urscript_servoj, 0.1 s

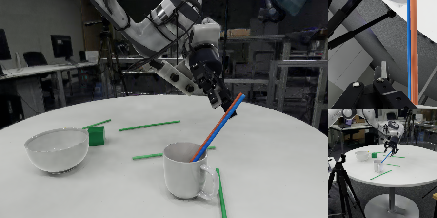R joints -12 48 -8 -72 -38 84 90, 519 -365 177, -68 -49 -55, 73 -37 -57, 57. Camera 64 -453 307, 86 43 -28, 44 -90 -3
servoj([-0.2174, 0.8430, -0.1380, -1.2543, -0.6664, 1.4623, 1.5726])
rq_move(89)

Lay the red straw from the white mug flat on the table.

servoj([-0.2128, 0.8448, -0.1419, -1.2504, -0.6579, 1.4540, 1.5630])
rq_move(91)
